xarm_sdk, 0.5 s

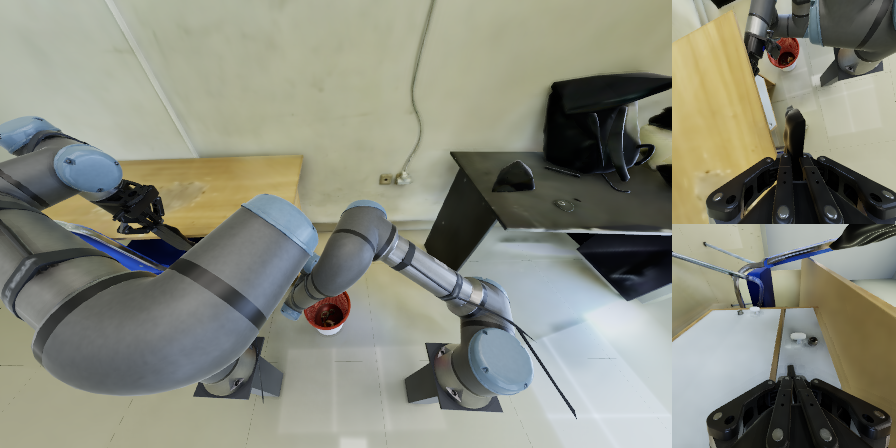R 459 371 -108, 53 85 -7, 4 6 100, 0. L 280 550 117, 17 -3 -99, -97 19 -17, 9. Camera -111 -2 548, 70 5 -72, 4 -100 -3
right.set_servo_cartesian([458.6, 371.2, -108.1, 94.1, 0.1, 148.2])
right.set_gripper_position(2)
left.set_servo_cartesian([280.3, 550.4, 117.5, -170.1, 0.0, -101.4])
left.set_gripper_position(86)

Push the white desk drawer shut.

right.set_servo_cartesian([460.8, 371.3, -110.0, 94.2, 0.2, 147.8])
right.set_gripper_position(0)
left.set_servo_cartesian([280.3, 550.7, 117.7, -170.1, 0.0, -101.4])
left.set_gripper_position(3)
